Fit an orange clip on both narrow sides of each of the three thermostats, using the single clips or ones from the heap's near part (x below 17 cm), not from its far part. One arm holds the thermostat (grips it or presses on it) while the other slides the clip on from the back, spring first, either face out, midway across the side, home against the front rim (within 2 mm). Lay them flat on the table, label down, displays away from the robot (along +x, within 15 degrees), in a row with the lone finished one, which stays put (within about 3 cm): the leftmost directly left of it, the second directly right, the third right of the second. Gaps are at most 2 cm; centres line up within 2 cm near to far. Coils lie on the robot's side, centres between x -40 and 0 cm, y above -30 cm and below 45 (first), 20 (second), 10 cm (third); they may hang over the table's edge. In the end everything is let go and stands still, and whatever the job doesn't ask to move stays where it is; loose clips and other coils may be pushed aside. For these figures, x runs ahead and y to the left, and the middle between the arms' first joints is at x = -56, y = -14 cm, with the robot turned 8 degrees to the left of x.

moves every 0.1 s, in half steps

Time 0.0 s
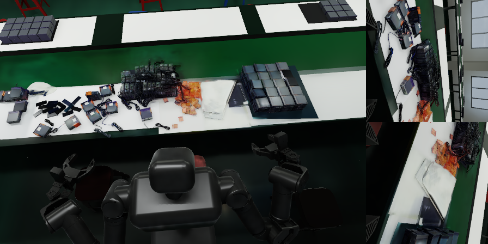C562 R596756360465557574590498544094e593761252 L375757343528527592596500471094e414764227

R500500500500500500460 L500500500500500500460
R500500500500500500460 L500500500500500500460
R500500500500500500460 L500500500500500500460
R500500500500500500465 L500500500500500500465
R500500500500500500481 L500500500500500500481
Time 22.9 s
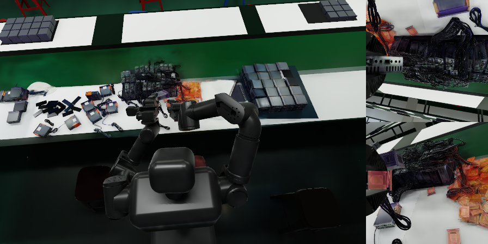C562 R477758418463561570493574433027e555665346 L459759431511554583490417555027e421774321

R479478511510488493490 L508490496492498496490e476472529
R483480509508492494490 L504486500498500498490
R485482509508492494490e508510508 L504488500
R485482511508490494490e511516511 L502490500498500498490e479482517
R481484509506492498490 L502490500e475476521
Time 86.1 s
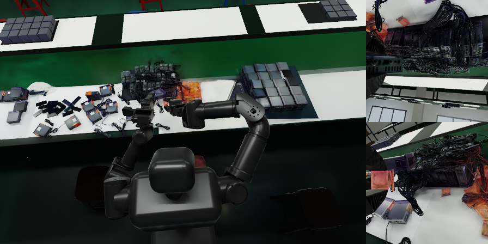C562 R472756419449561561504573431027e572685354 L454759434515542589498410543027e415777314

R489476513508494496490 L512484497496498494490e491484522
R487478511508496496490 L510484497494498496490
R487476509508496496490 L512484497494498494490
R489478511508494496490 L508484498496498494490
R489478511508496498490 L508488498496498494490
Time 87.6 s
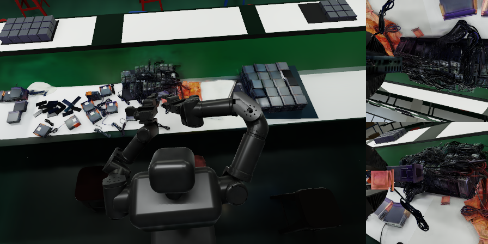C562 R470753422450561561514575436027e568681353 L460759431517554583487418556027e413770323

R492480508 L502490500498498498490e489484515
R490480505506496500490 L504490500496498498490e485478519
R490480505506496498490 L506486500498500498490
R490482505506498500490 L504490500
R490482507506498500490 L500492500
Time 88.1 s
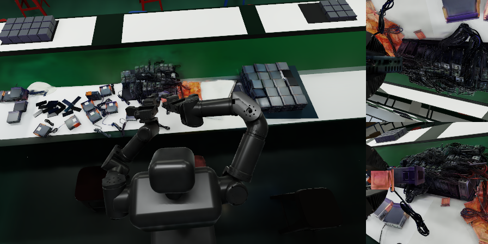C562 R470753422450561561515576437027e568680353 L461758431517556581485420558027e412768326

R492484506 L500492502e494490508
R494486506 L500492502e494490508
R494486504 L500488502
R494484504 L500488502
R494488502 L500490500
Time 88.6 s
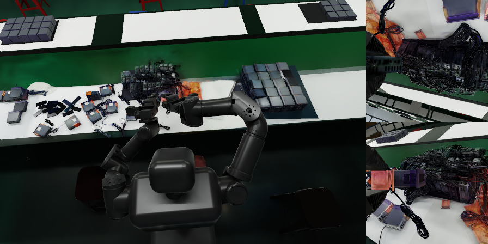C562 R469751423449560562516577438027e568680353 L461758431517555581485420558027e412767326

R496494502 L500494500
R498496502
hold
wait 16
R502502504500498502507
R502506506
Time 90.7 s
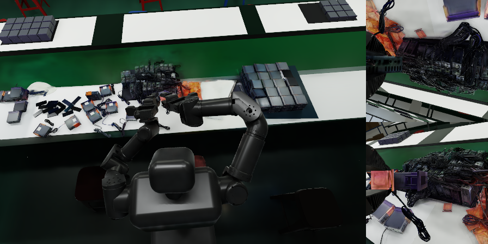C562 R468750423448559562516578439027e568680353 L461758431517555582485420557027e411767326

R505512512502498502500
R505514514502494502500
R509516515
R511514515
R511510511
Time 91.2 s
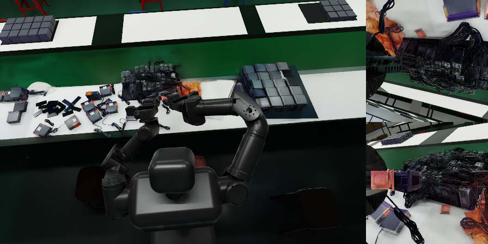C562 R469753427446558561517579440028e569683354 L461758431517555582485420557027e411767326

R515508511
R514506507
R512506505
R514504507
R518506509
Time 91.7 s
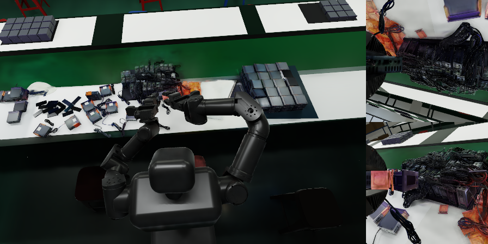C562 R471754428445558560517578440028e571684353 L461758431518555582485420558027e411767326

R516506509
R517506511
R519508515
R521508515
R523508515
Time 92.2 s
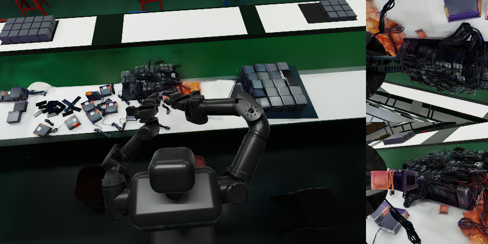C562 R471754428444558559518578441028e571684353 L461758431518555582485420558027e411767326

R523508515
R523508517 L496498502
R517506513 L496498502
R519506513 L496498502
R521504511
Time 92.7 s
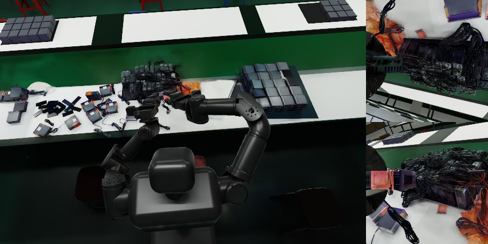C562 R472754429444558560518578440028e572684353 L461758431518555581485420558027e411767326

R522504509
R524502509 L496498502
R518502507 L496498502
R510502503 L496500502
R506502502 L494500502
R504502500 L496500502
R502502500 L496500502
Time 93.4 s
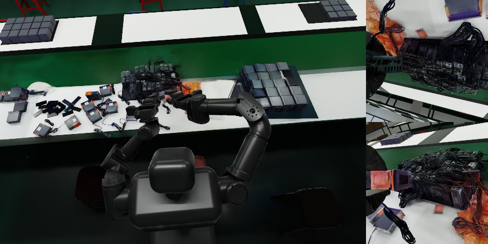C562 R474754430445558561517579440028e573684353 L461757431518555582485420558027e411767327

R500502498 L496502500
R500502498
R500502496
hold
hold
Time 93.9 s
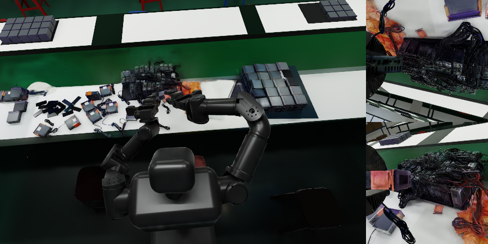C562 R474754430446558561517579441028e572684353 L461757431518555582485420557027e411767326

hold
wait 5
R500502498500500500514
R500500498500500500511
R502500498500500500507
R502498498 L506500498e489488509
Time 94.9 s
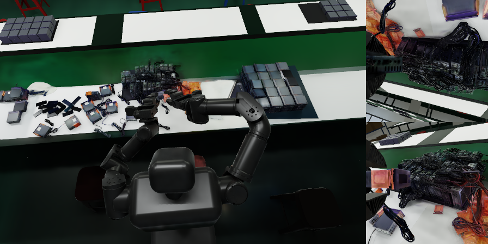C562 R474754430446558561517579441038e572684353 L460758431517555582484420558027e411767326

R504494494 L506500498e485484509
R509490488 L506494498
R511486485 L506498498
R511484481
R511486483 L500500498502502502490
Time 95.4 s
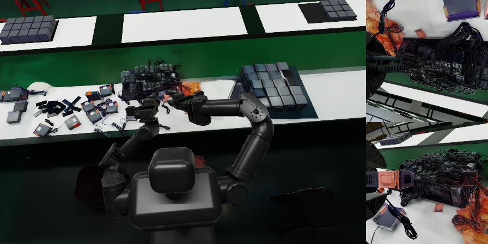C562 R476751426446558561517579441038e575682351 L461757431517555582485419557027e409766327

R511488485498502502500 L498500496508504504490e476494495
R514498495494508504500 L500500494516510509490e465500480
R516508501494512504500 L501502490519514515490
R516516507492514504500 L501506486521514517490
R516520507490516503500 L501508484521516515490
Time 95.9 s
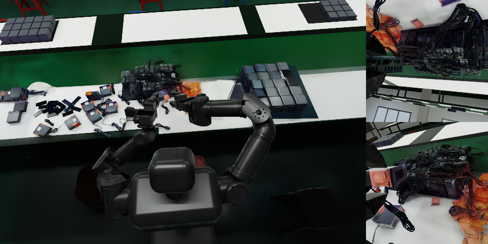C562 R480753426450560562509575434038e577682351 L461756429521542588499410543027e401766321

R517518511490516505500 L501508484521516515490
R516520509490514505500 L497506486523514517490
R517520513492516504500 L499506486523516517490
R517520513492516504500 L499510484523516517490
R514520509490514505500 L499510486523514517490
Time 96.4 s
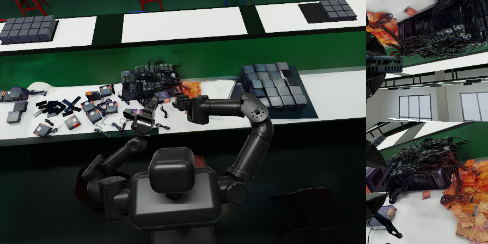C562 R484758428456564563498570428038e576685352 L461756426528527592517404523027e391765311

R517520511490516505500 L501510486521514517490
R517520511492516504500 L499508486521516515490
R515520511492516504500 L497508486523516517490
R513522511490514505500 L495512488523514517490
R515520511490514505500 L497514488523514517490e477490475
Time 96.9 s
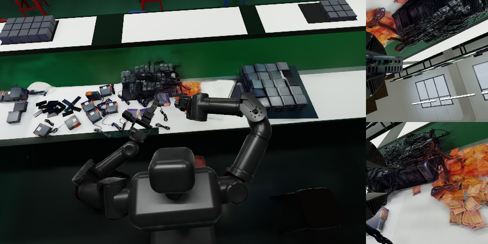C562 R488763430462568563485562423038e575688354 L462756423538510592532405497027e382761304

R517522511492516504500e492502506 L495514488521514517490
R515520511492516504500e490502505 L493512490521514517490
R515520511492514504500 L493508490523514517490
R517522511492516504500 L497510488523514517490
R516524509490516503500 L495512488523514517490
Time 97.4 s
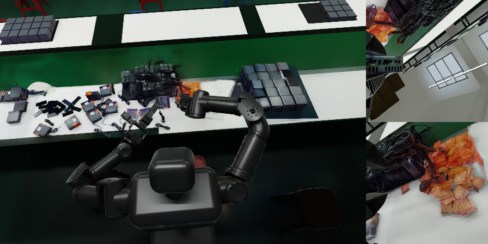C562 R493769432469573561471554421038e573690355 L462757419552496585545417468027e377757300

R515522511490514503500 L495512490521514515490
R517520513492514504500 L494510492521514515490
R517522511492516506500 L495506490523514517490
R516522509492516506500 L492506492525512517490
R516522509492514504500 L494506492523512517490
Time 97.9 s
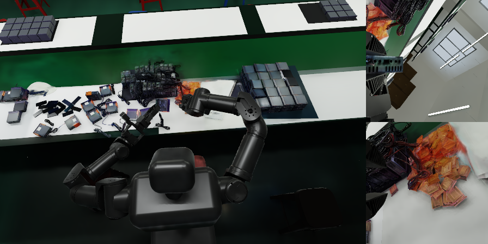C562 R497775434474577559458546422038e572693356 L462758416565486575551434445027e375755300

R515522511492514504500 L494506492523514517490
R515522511492514504500 L495502490523514515490
R515522511490514503500 L492504492523514515490
R516522509490514503500 L492502492523514517490
R518522509492516504500 L492500494523512517490
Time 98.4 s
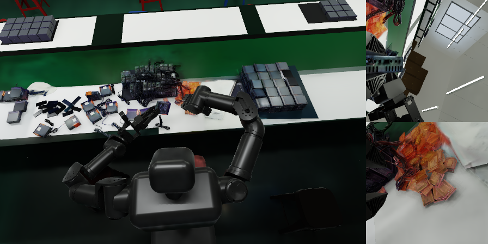C562 R501780436479581555448538423038e570696358 L462759412576482563550454427027e374753301

R518524509492516504500 L494498492525514515490
R515524511492514504500 L492496492525514515490
R515524511492514504500 L492496492523512515490
R516524509492514504500 L494494492523514515490
R516522509492514504500 L496494492525514515490
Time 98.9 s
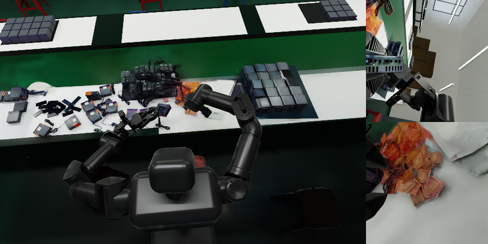C562 R505787437483585550436529429038e568700359 L462758408588483545542482411027e375752304

R510512507496508502500 L494494500516506507490
R510512507496508502500 L494496498512506507490
R512516507494510504500 L496496492517510511490
R512516507496510502500 L494492496516508509490
R510514507496508502500 L496492496514508507490
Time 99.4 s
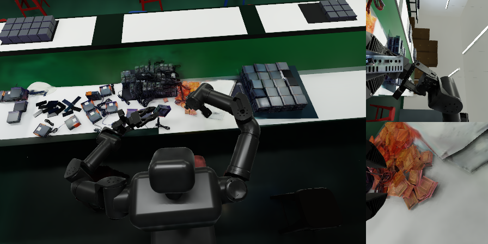C562 R508790439485586548431526432038e567702360 L462757407592485537536497407027e376752307

R508514504494508502500 L496492494516508509490
R510514505494510502500 L496492496516508509490
R506510504496506502500 L496494498510506507490
R506510504498506502500 L496494500510504505490
R508512504498506502500 L496494496512506505490e506504504
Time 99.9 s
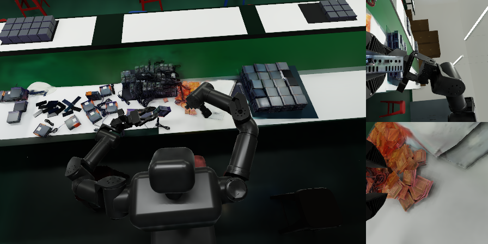C562 R509793440487588545426521436038e565704360 L462756405596488527528511405027e377751309

R506512504496506502500 L496494496510506505490
R506508506496506502500e490498501 L494492500510504505490
R506508504 L496494500510504505490
R508506506 L496492500506502502490
R504504504500504500500 L496492500504502502490
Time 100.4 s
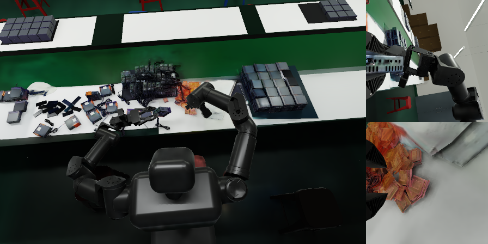C562 R510795440487589543424519438038e563704361 L462756404597491522524519405027e378752311

R506506504498506500500 L496492498506502502490
R504508502 L494494500508502502490
R504508502498504502500 L494494500506502502490
R504506502 L496492500506502502490
R504506504 L496492498506504504490
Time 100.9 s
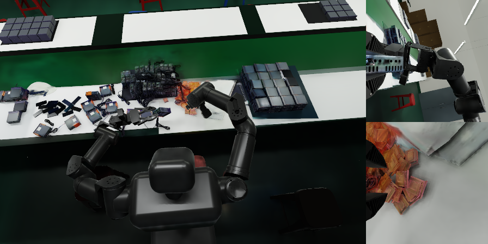C562 R511796440488590542422517440038e563705361 L462755403598493519520524405027e378751312

R504506504498504500500 L496494500506502502490
R504506504 L496494502506502502490
R504506502 L496496500
R506506502498502502500 L496492500506502502490
R506506502498504502500 L496494498506502502490
